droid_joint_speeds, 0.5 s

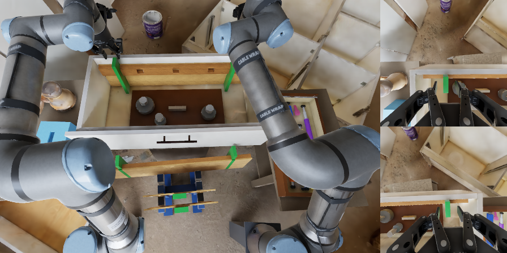R joints -68 -125 -49 -90 88 18, 761 -188 809, 11 1 -99, 7 -100 0, 52. L joints -79 -116 -63 -85 89 6, 720 346 807, 10 1 -99, 7 -100 0, 52. Camera 148 6 1476, 37 -1 -93, 4 -100 2

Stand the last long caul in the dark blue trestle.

[0.00, -0.01, -0.09, 0.10, 0.00, 0.00, 0.52, 0.00, -0.01, -0.09, 0.10, 0.00, 0.00, 0.52]
